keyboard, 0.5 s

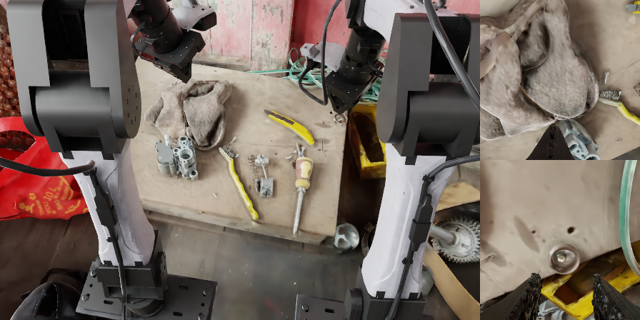R 200 648 502, -1 100 2, 64 -1 77, 35. L -98 567 500, 24 97 3, 82 -19 -54, 0. Camera 701, 0 87 50, 100 0 0

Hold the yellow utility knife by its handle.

R> a16 r2 s13 i7 e1 j8 L> d67 f24 w16
